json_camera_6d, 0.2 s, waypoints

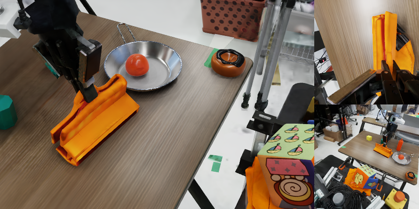R -105 -18 700, 31 81 49, -72 -14 68, 9. Camera 536, 0 -73 -68
{"arm": {"position": [-0.105, -0.018, 0.700], "rotation": [-0.618, 0.564, -0.547, -0.723, -0.136, 0.677], "gripper": 0.009}}

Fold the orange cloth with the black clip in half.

{"arm": {"position": [-0.130, -0.010, 0.715], "rotation": [-0.595, 0.549, -0.587, -0.733, -0.073, 0.676], "gripper": 0.000}}
